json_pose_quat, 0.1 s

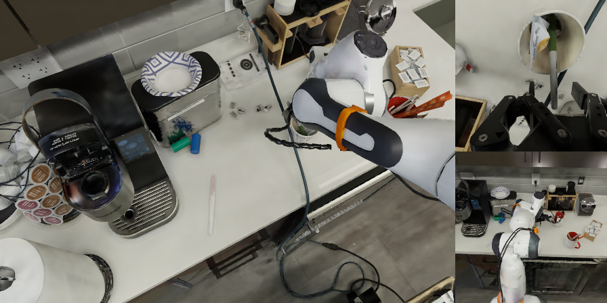R 704 -45 142, 28 11 -96, -34 94 1, 58. Camera 334 342 902, 39 -19 -90, -43 -90 0
{"arm": {"position": [0.704, -0.045, 0.142], "rotation": [0.147, -0.168, 0.974, 0.029], "gripper": 0.058}}

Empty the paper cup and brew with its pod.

{"arm": {"position": [0.710, -0.041, 0.143], "rotation": [0.162, -0.167, 0.972, 0.035]}}
